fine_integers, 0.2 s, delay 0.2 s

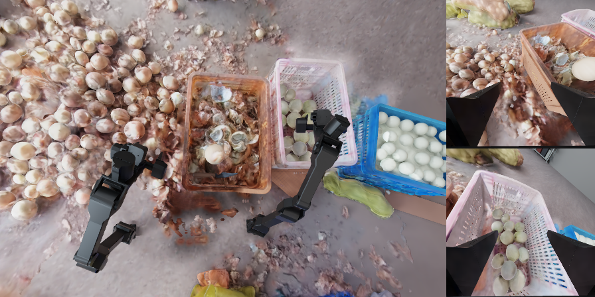R 474 -518 366, 75 -33 -57, -10 -91 40, 85. L 329 159 377, 70 -31 -64, -40 -92 1, 86. Camera 171 6 1181, 20 -14 -97, -2 -99 14
47447,-51773,36604,24615,1097,11596,8508,32923,15944,37697,26408,-5443,12277,8593

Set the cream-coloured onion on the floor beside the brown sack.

47447,-51773,36604,24611,1068,11593,8600,31701,20166,37930,26962,-4201,12564,8566
